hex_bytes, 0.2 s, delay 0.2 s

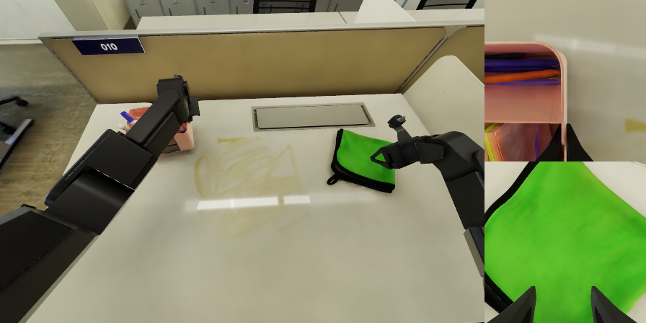R 443 506 308, -14 90 40, 93 -1 36, 46. L -191 484 442, -8 96 27, 98 2 19, 2. Base. Camera 581, 0 87 50, 100 0 0

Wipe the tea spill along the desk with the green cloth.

8008008008008008008C475763380F7D97ED811FFF800800800
